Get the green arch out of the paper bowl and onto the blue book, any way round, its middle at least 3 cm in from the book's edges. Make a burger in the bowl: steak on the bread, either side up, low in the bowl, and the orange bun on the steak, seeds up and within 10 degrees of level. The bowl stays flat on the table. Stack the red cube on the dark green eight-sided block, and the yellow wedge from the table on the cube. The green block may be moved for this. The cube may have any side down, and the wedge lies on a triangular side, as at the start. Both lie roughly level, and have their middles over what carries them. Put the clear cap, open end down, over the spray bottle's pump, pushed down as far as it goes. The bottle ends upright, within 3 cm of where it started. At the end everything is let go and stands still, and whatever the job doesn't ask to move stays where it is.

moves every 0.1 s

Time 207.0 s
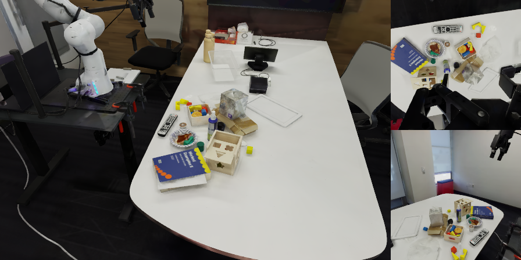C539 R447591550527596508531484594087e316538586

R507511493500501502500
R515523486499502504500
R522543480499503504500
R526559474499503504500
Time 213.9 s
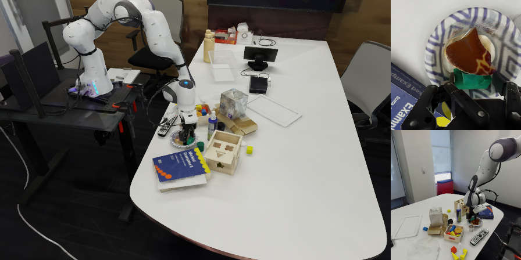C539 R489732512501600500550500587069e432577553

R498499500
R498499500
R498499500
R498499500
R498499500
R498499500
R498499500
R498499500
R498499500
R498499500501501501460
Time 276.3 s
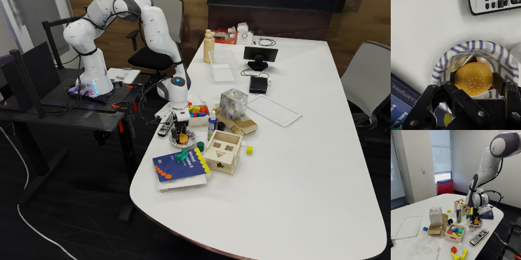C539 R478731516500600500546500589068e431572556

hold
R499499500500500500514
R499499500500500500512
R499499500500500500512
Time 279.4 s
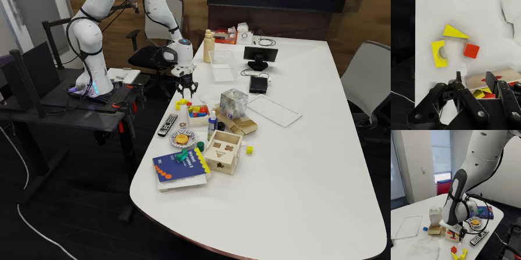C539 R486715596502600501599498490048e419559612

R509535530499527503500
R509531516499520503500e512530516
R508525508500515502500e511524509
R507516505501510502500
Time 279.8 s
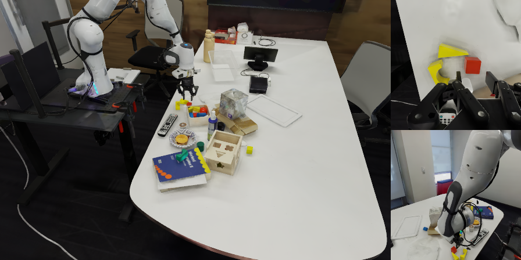C539 R486723601501600499596499472048e421566618

R506509504501506501500
R506505505501504501500
R505503505502503501500
R505503505502503501500
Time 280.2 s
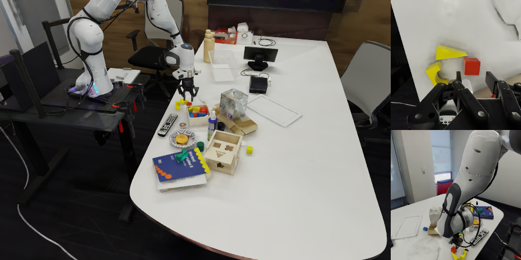C539 R487724601501600499595499469048e421568618

R504503505502503501500
R503504504
R501503503
R500503502
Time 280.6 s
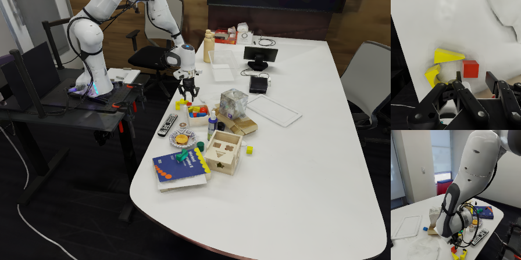C539 R488725602500600500594500467048e422569618

hold
hold
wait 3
R501506501
R502512501500499500500
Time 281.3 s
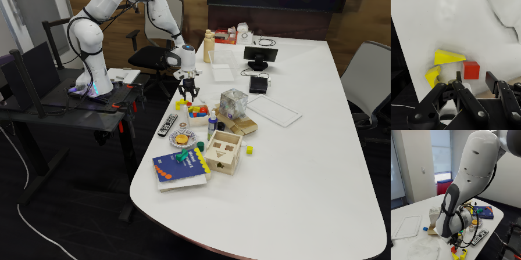C539 R488726603500600501594500467048e423569618

R502516501
R503517500
R503515499
R504513498
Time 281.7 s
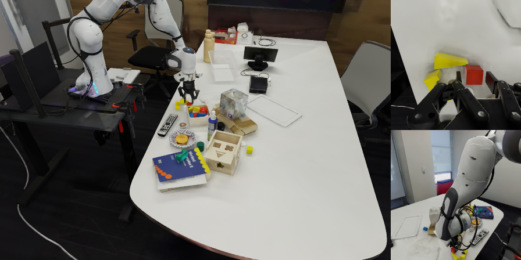C539 R487730604498600501594502467048e424573618

R504512498
R504510497
R503509497
R502508496498498498500
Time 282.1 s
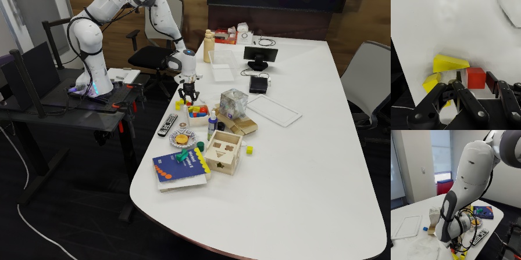C539 R487733604498600501594503466048e426575618

R502505496498498498500
R503503497498498498500
R504501497498498497500
R504500497499498497500
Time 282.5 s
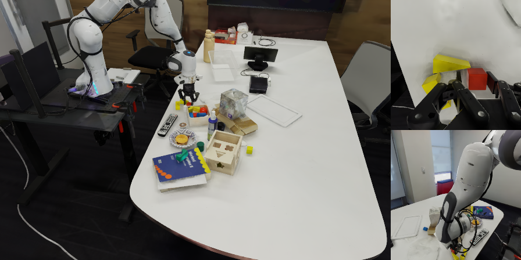C539 R487734604497600501594503466048e426576618

R503500497499498497500
R503500497498498498500
R502500497499498498500
R501500497
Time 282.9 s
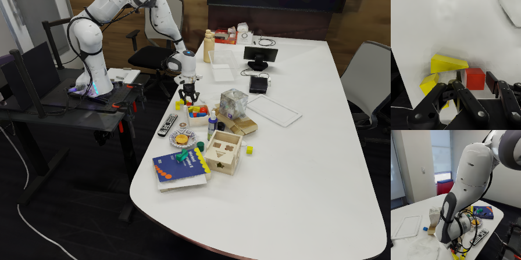C539 R488734603499600501594501467048e426576618

hold
hold
hold
hold
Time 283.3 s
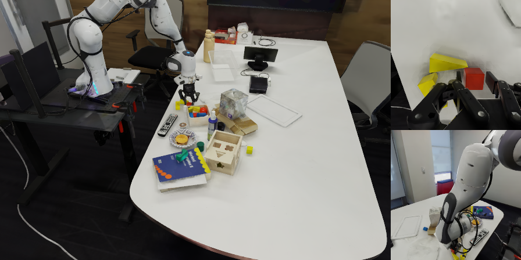C539 R488734603500600500595500468048e426576618

hold
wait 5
R499499500500500500460
R499499500500500500460
R499499501500500500460
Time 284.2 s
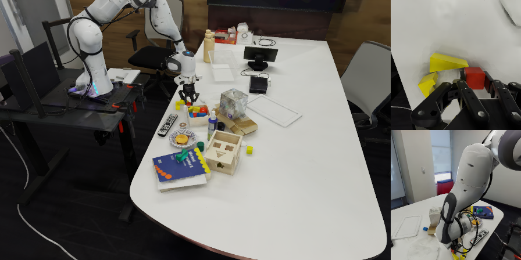C539 R488734603500600500595500468033e426576618

R499499501500500500464
R499499501500500500470
R499499501500500500470
R499499501500500500470
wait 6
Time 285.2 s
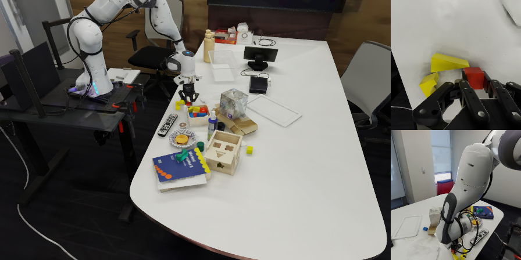C539 R488734603500600500595500468030e426576618

R501485499
R501471498
R502452491500496501490
R501438485499492501490
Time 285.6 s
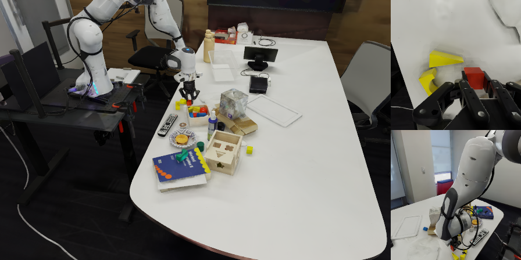C539 R490727602502600500595498469030e423571617

R498428479500488502490
R495423475500485503490
R493421473501484504490
R492421472501484504490
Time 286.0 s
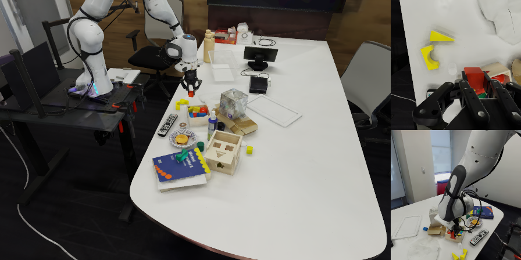C539 R492706594503600499598497483030e415556612

R493424468501484504490
R494427465501483503490
R496436456500482503490
R498442448500482503490
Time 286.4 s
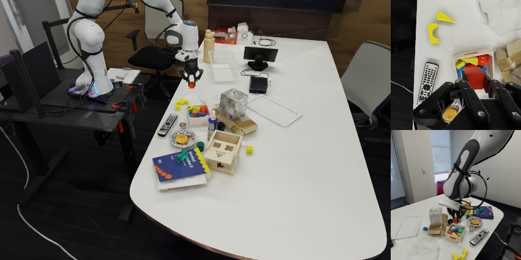C539 R493685582502600500600498500030e407543603

R500455439500482503490
R503464432500482503490
R506475426499483503490
R509481422499483503490
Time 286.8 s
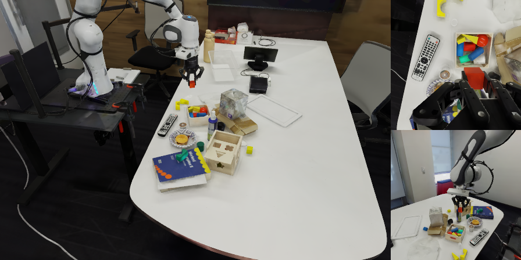C539 R494675562502600501599498517030e404538593

R513485421498484503490e517507472
R516488420498484503490
R517496420498483503490
R518505420498482503490
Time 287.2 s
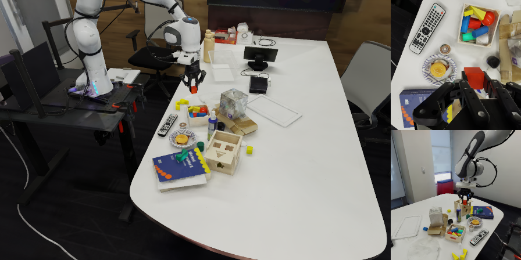C539 R496671539503600502595496532030e407540584

R518523424497481504490
R519538429497480504490
R518557441498481504490
R518570449498481504490
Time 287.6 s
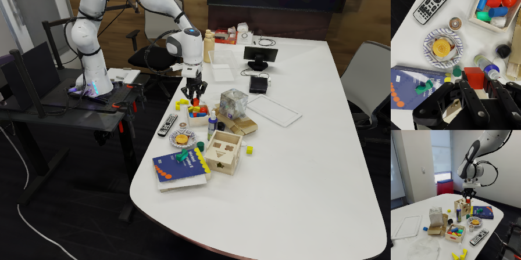C539 R498679520502600502587497550030e416547576

R518578457498482504490
R519582460498483502490
R519582463498484502490
R519580464498485501490
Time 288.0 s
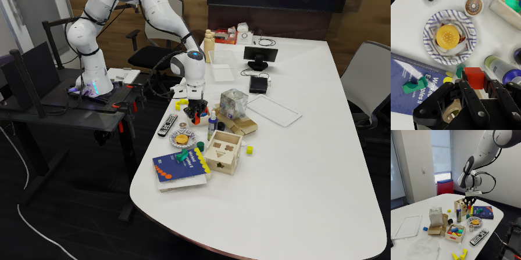C539 R499700510500600502577499564030e427561568

R518568468498488500490
R517557472498490500490
R516542479499492500490
R515531484499494500490e510532483
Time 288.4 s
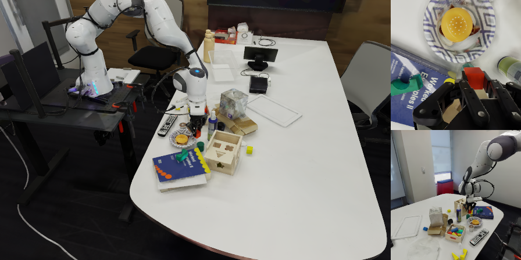C539 R500715504499600501571500571030e433573562

R514520488499496500490
R511513490
R508510491
R506509492498498501490
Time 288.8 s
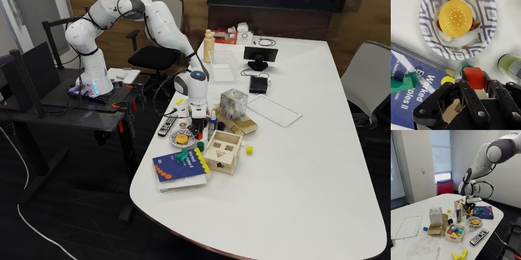C539 R502717503501600502570498572030e434575560

R505509493498498501490
R504510493498498501490
R504509493
R503508494
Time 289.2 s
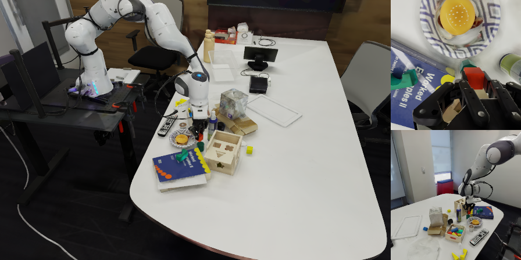C539 R503718502500600501568500573030e434577560

R502505497
R501501499
hold
R500497501
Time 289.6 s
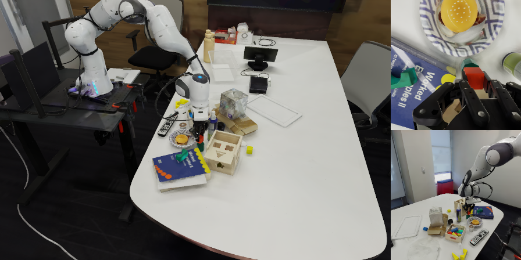C539 R504720501500600500568500573030e435579559

R500497501
R499498501
R498498502
R498498502
R498498502
R498498502
R498498502
R500502501
R501505501
R502507500
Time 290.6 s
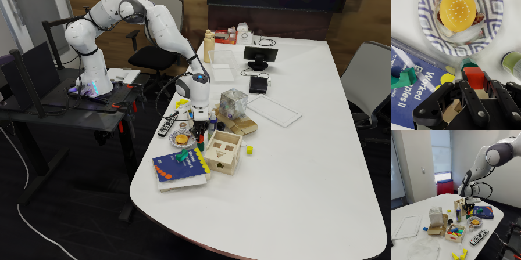C539 R504720502500600500568500573030e435579559

R502508499
R502511498
R501513498
R501513497
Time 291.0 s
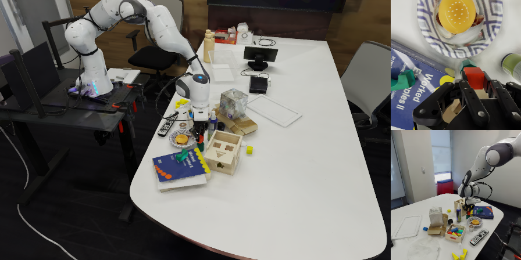C539 R504721502499600500568500573030e435579559

R502513497
R503511496
R504509496
R505507495
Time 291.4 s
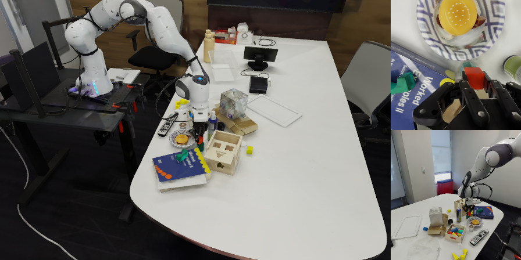C539 R503722502499600500568500573030e435580559

R505506495
R504506496
R503505497
R502503499
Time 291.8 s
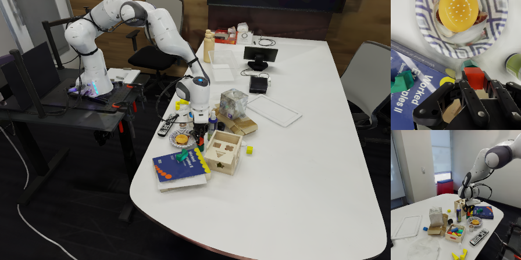C539 R504724501500600500568500573030e436582558

hold
hold
hold
hold
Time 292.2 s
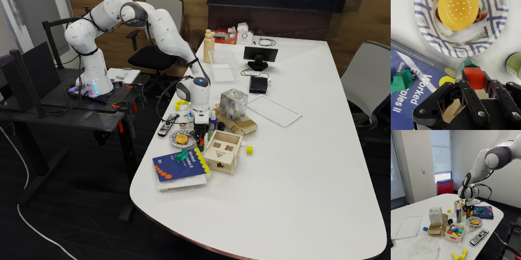C539 R504724501500600500568500573030e436582558

hold
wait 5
R499499501500500500517
R499499501500500500517
R499499501500500500517
